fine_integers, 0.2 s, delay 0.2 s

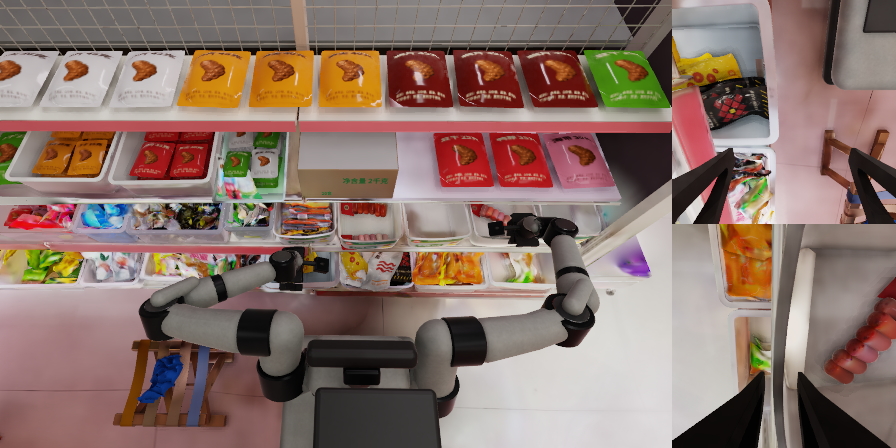R 427 -489 513, 14 6 -99, 99 4 15, 24. L 309 186 474, 1 0 -100, -100 0 -1, 89. Camera -106 33 1592, 47 2 -88, 2 -100 -1
42681,-48934,51272,21265,22143,2187,2409,30934,18591,47372,-22114,22149,-104,8906

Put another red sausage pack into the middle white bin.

42267,-48990,53468,21310,21129,2539,2566,30934,18591,47372,-22114,22149,-104,8905
